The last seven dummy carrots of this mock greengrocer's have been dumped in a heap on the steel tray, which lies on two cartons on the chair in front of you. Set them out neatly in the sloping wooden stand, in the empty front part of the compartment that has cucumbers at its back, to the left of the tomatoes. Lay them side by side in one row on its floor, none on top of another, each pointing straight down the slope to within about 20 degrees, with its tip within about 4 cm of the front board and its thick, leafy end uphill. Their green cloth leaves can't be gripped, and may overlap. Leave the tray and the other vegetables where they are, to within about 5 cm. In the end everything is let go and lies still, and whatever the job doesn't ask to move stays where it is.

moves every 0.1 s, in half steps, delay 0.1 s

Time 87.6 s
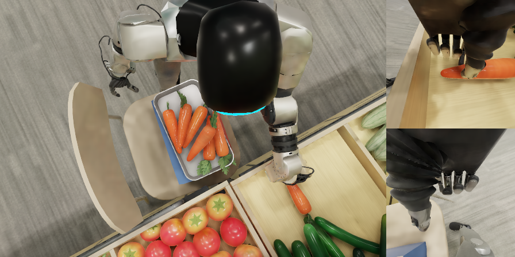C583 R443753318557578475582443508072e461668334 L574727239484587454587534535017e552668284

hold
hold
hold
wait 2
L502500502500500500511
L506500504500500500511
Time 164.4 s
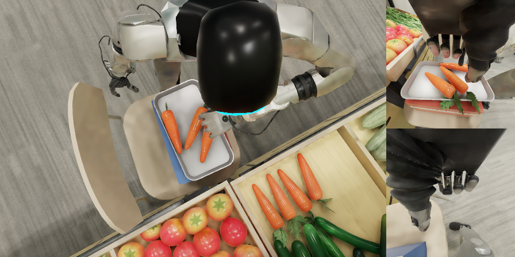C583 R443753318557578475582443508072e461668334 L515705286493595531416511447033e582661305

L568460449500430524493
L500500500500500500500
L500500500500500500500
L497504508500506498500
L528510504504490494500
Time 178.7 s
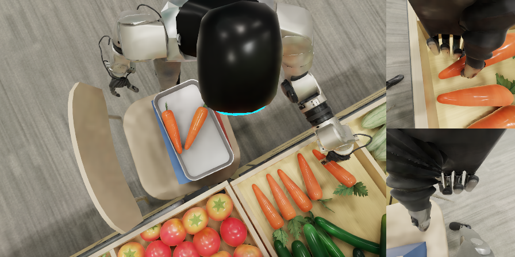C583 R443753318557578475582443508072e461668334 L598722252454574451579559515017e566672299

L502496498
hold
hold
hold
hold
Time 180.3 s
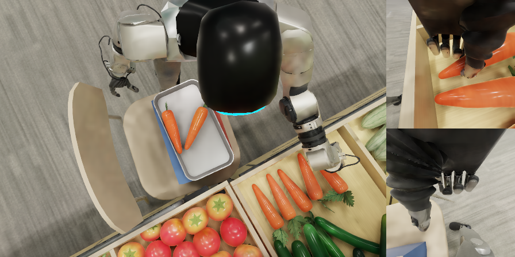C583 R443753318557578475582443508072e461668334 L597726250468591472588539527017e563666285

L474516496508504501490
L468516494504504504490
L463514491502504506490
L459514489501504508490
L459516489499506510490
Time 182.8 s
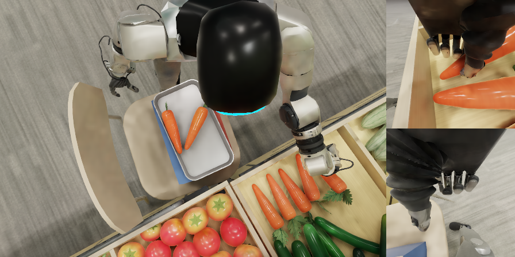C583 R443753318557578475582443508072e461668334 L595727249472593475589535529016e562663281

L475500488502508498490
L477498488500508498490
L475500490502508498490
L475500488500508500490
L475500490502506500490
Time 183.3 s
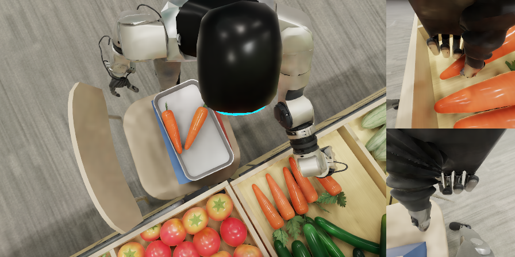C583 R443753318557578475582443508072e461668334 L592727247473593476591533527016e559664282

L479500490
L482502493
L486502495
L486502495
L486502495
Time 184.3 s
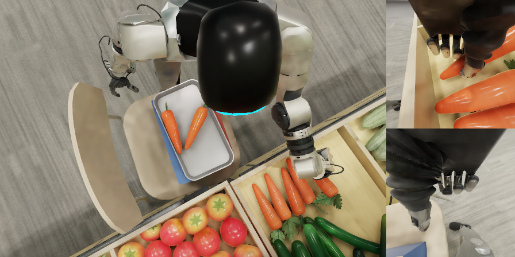C583 R443753318557578475582443508072e461668334 L590727246474594477591532525016e558664281

hold
hold
hold
L500502502497504514490
L502504504494508526490
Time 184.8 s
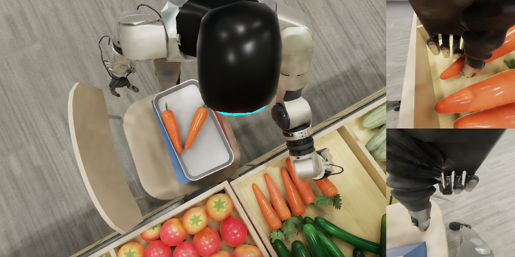C583 R443753318557578475582443508072e461668334 L589727246472593477591533524016e558664281

L504504506492510533490
L503504508494510532490
L503504508494508528490
L508498503494506524490
L512498501495502514514
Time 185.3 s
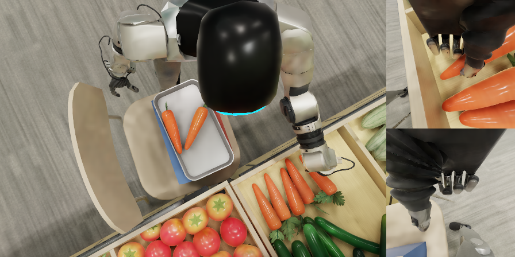C583 R443753318557578475582443508072e461668334 L589728247450583476582555516016e563665285

L514498503498500504509
L514490501498498498519
L518484503498496496515
L518476501498498496509
L520474501499498492500
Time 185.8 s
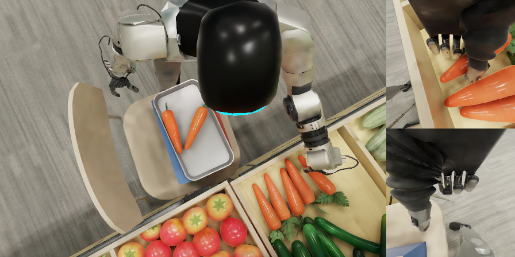C583 R443753318557578475582443508072e461668334 L588728248443579475578561515031e565665286

L520454501501498492500
L522436502501496492500
L504436504495512484500
L487444509492528471500
L469456508485546461500
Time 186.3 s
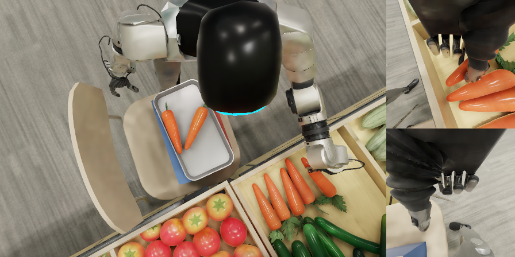C583 R443753318557578475582443508072e461668334 L587719249445581478581558511032e567668291

L460460503481556457500
L460468505477560454524
L456470503475564456524
L458474503473564456514e484522577
L458474501471566458500e484516577
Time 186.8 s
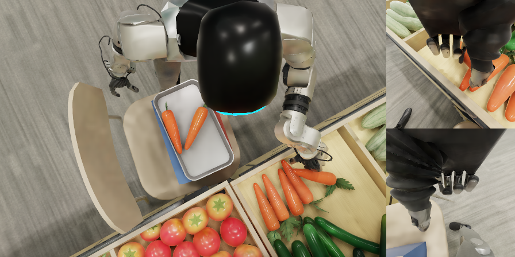C583 R443753318557578475582443508072e461668334 L576716253461592490588534467053e567673307

L462476501469566458500
L466476500469566458500
L456480501469566462500
L454484503469568464500
L453486507470570466500
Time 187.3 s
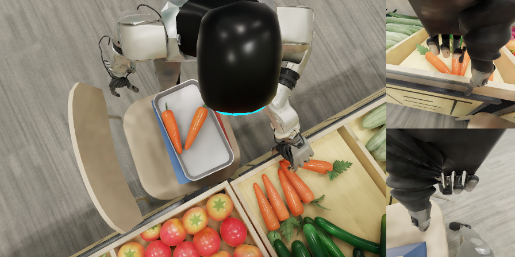C583 R443753318557578475582443508072e461668334 L564715256480597489565504424054e566674322

L451488506470570468500
L449490508472570470500
L447494510474570470500
L449500514478570472500
L449500516478572472500
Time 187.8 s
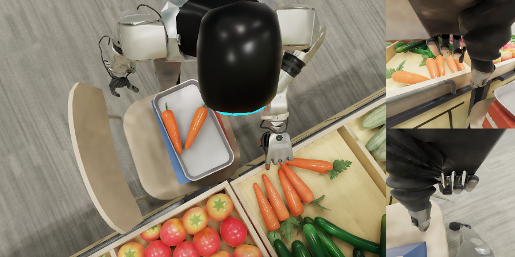C583 R443753318557578475582443508072e461668334 L551714258492597478515479403054e572670328

L448504520480572474500
L447504518482572477500
L444506520484572477500
L446506520486574477500
L446508522490574477500
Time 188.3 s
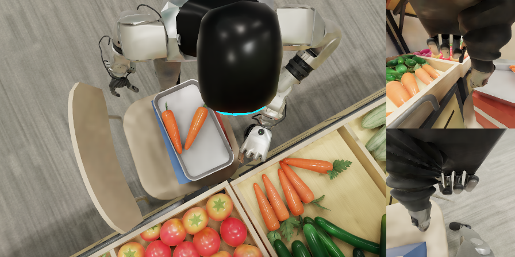C583 R443753318557578475582443508072e461668334 L538715261494595470458470414054e578666322

L446510522492574477500
L444512526496574478500
L444514526498574478500
L444514528502574478500
L446516528504572476500
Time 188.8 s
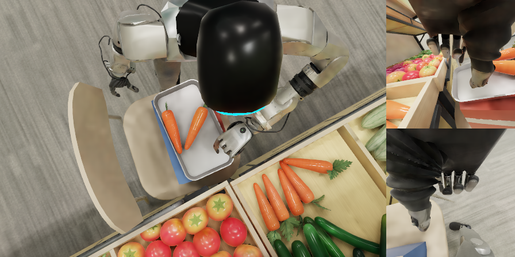C583 R443753318557578475582443508072e461668334 L524717265492594468415477453054e580665310

L446518530508570475500
L444520530510570473500
L442520530512568471500
L444520530514566471500
L444522530516564467500
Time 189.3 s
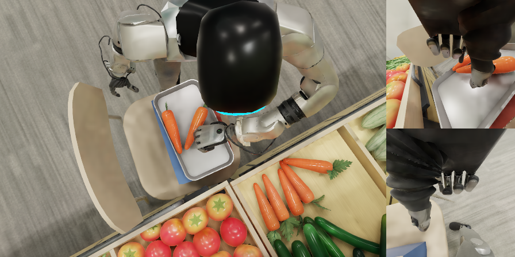C583 R443753318557578475582443508072e461668334 L509720269495597475400497506054e571665293

L444522528519562465500
L454520523516544471500
L465518517515526481500
L483510507511508493500
L490500497506500498500
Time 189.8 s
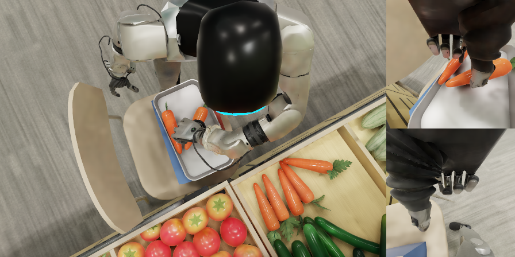C583 R443753318557578475582443508072e461668334 L498724275509598483411516544054e552664280

L496494496504494504500
L494492494502494504500
L490490493502494506500
L488488495503496508500
L488488497503496508500
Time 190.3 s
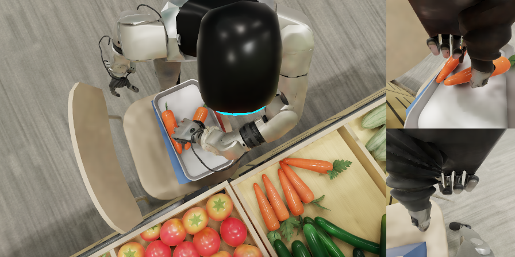C583 R443753318557578475582443508072e461668334 L498725274511598483412518544054e550664279

L492492499504496506500
L496496498
hold
hold
hold
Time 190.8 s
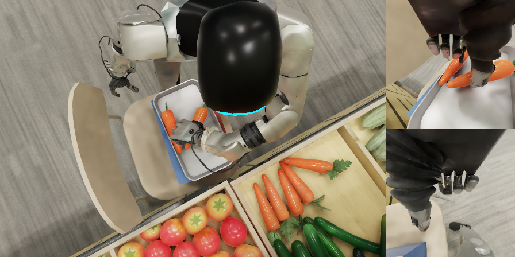C583 R443753318557578475582443508072e461668334 L497724274508598485411514543054e551664279

hold
L516486497498492498500
L533470492494486498500
L557454486488468497500
L572446481482456495500
L582448476478446496500
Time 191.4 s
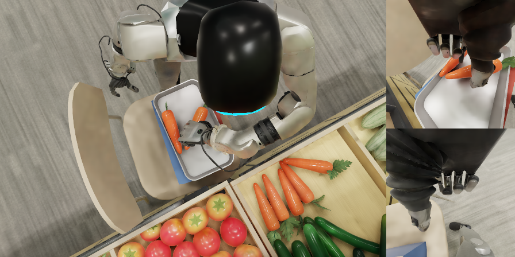C583 R443753318557578475582443508072e461668334 L506720272515597483406519529054e560663282

L582450470476444496500
L587460466476442496500
L589466464474442496500
L595472463474442494500
L597476459472442494500
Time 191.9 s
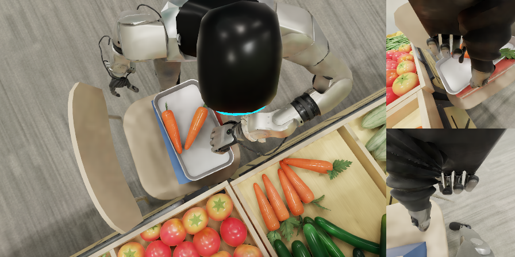C583 R443753318557578475582443508072e461668334 L527713268529593479405526484055e580660296

L602480455473442492500
L606484456473442490500
L610486456473442490500
L612490456471442488500
L614494454471442488500
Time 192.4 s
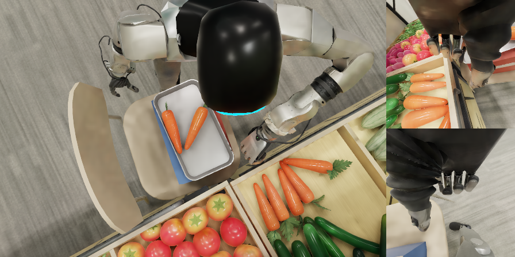C583 R443753318557578475582443508072e461668334 L550712262543588482423526441055e588654308

L620498455473442486500
L625502457475442486500
L627504459475442486500e490518521
L627514463477444486500e485530515
L631518463479446484500
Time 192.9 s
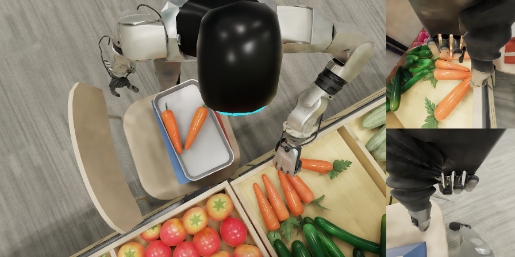C583 R443753318557578475582443508072e461668334 L573713254555583490458517411055e588655313

L614518470485460485500
L592518481489474487500
L557510492495488492500
L530504500498494494500
L516498501
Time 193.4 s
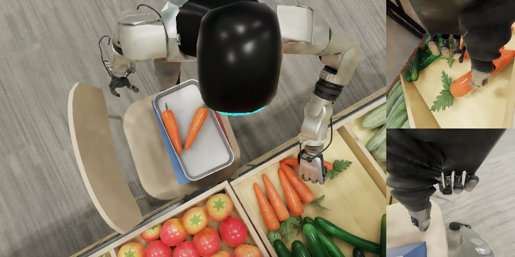C583 R443753318557578475582443508072e461668334 L590717248560580497481511402055e585660312

L510496501
L510498501
L510496501
L508498501
L506498500
L506498500
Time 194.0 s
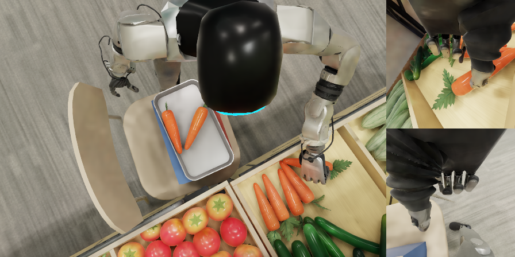C583 R443753318557578475582443508072e461668334 L591717248561579497482511402055e585660312

hold
hold
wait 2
L500508502502498506500
L502516502503494512500
L502522502503492514500
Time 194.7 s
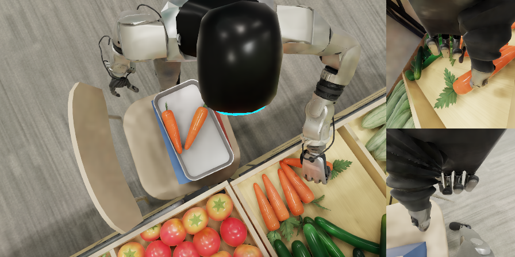C583 R443753318557578475582443508072e461668334 L592717249561579497482511402055e585660312

L502524502503492514500
L504522502501496510500
L506522500501496508500
L506522500502498506500
L506522500
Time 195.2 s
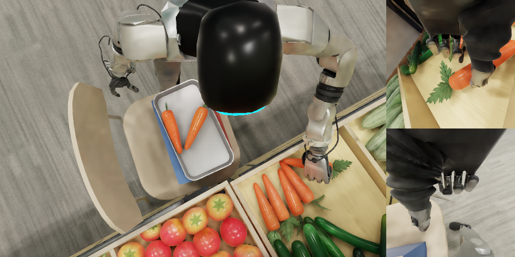C583 R443753318557578475582443508072e461668334 L594721249557582500485511402055e583661311

L506524502
L506526502
L502524504
L497522508504500504500
L491518507504500506466
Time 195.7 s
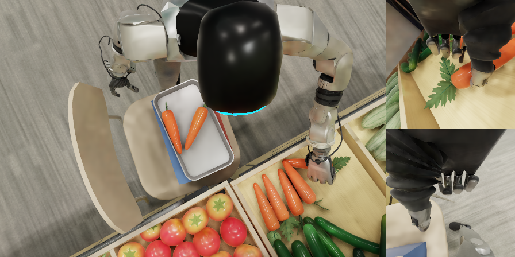C583 R443753318557578475582443508072e461668334 L598724248557582500486509401055e582663309

L489516509506500506466
L487516509506500504482
L488512505504502504494
L488512505504502504494
L488512505504502504494
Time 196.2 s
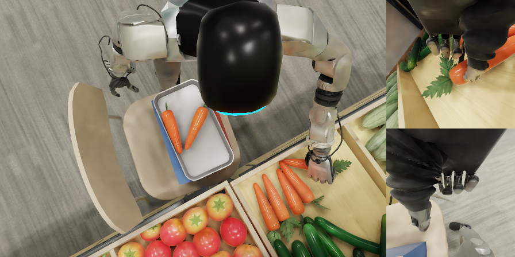C583 R443753318557578475582443508072e461668334 L598725248557582500486510402031e582663309

L488510505504502504504
L488510505
L488510505
L488510505
L488510505
L488510505
L488510505
L488510505
L494506504502500502514
L500500500500500500511
L500500500500500500505
L500504500
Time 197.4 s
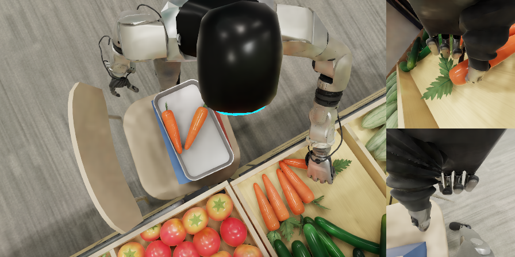C583 R443753318557578475582443508072e461668334 L598725248557582500486510402036e582663309

L498508500
L498510500
L496510498
L496508498500502500483
L494506500500502500483
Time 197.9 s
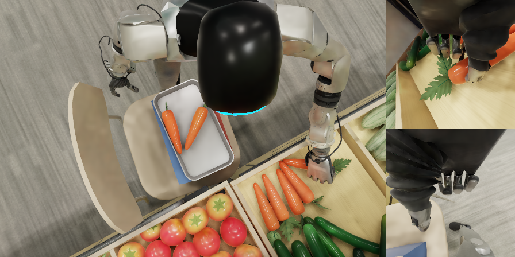C583 R443753318557578475582443508072e461668334 L598726248557582501486510401035e581664308

L494504498500502500489
L492500499500502502490
L492500501502502502490
L494498502
L494502502
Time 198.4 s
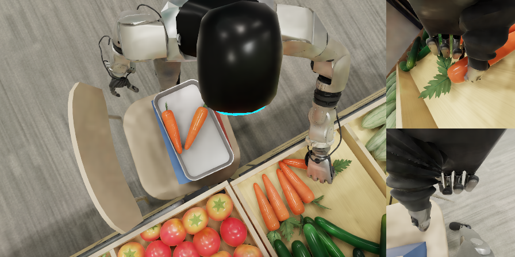C583 R443753318557578475582443508072e461668334 L598726248557582500486510402033e581664308

L494502502
L494502502
L494502500
L494502502
L494502502
L494502500
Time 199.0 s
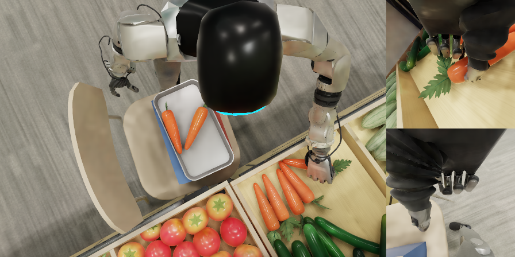C583 R443753318557578475582443508072e461668334 L598726248557582500486510402033e581663308

L496504502
L496504502
L496502500
L496502500
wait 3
L500498500
L502496500
L506490496500506498490
L509484493500512498490
L511484493500512496490
L515488491502516494490
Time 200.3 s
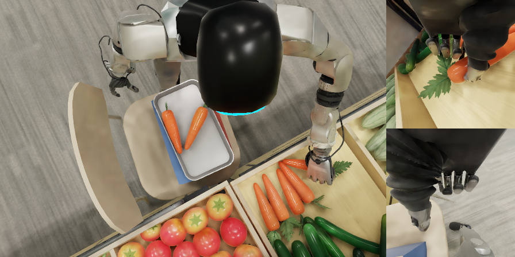C583 R443753318557578475582443508072e461668334 L598725247556583498481510402033e582662308

L519490487503522490490
L525490486505528488490
L527492492505520486490
L529494494507522484490
L529492488507526482490
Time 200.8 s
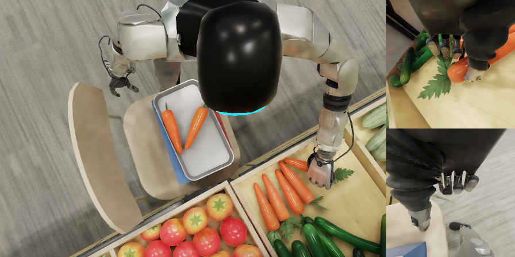C583 R443753318557578475582443508072e461668334 L598723244557582490465512407033e583660305

L529492490509528483490
L527492488509532481490
L523490484510536477490
L523492490510528479490
L517494489510530479490
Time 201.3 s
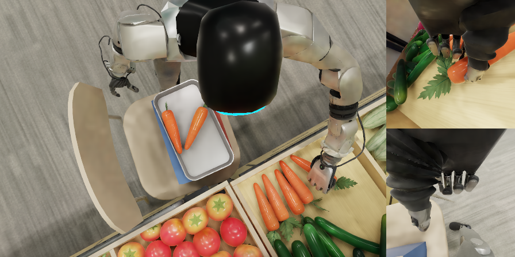C583 R443753318557578475582443508072e461668334 L599723240561577480445522419033e583658299

L511494487510534477490
L507494486512538473490
L501496488512538473490
L497502492510534477490
L494508496508530478490
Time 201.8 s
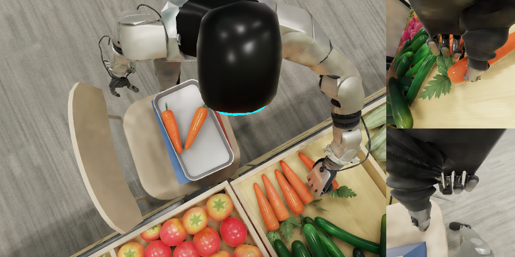C583 R443753318557578475582443508072e461668334 L600721237566569469432537437033e581656293

L494512500507524484490
L492516501507518486490e487498479
L492516501505512492490e489498483
L489516507504506498490
L491514509
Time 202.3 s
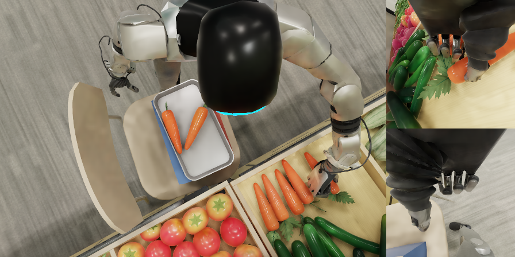C583 R443753318557578475582443508072e461668334 L600721235568562461428546447033e580655290

L487514507
L487514507
L487512507
L487512507
L487512507
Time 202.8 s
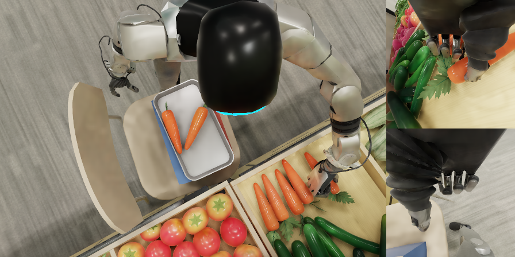C583 R443753318557578475582443508072e461668334 L600721235568562461428546447033e580655290

L492506503502500502514
L496500502500500500506
L496500502500500500506
L494502502
L496502502500500500508
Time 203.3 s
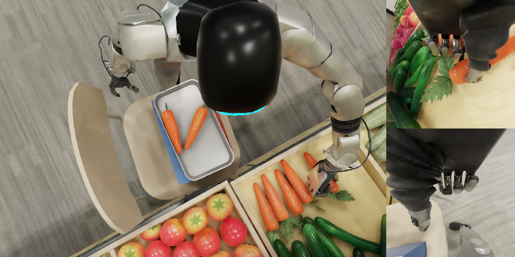C583 R443753318557578475582443508072e461668334 L600721235569562461429546447037e580655290

L496504502502502500507
L496504500500502502505
L498504502
L496502502
L496502500
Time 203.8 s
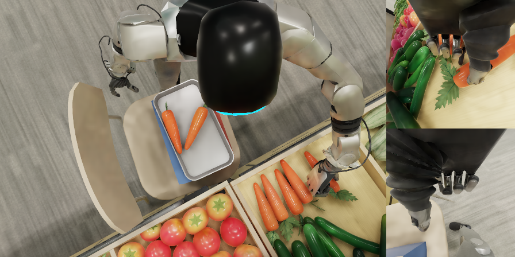C583 R443753318557578475582443508072e461668334 L600721235569562462429546448043e581654290

L496494500
L496488502
L496464500
L496442496e535444511
L501450490e524454506
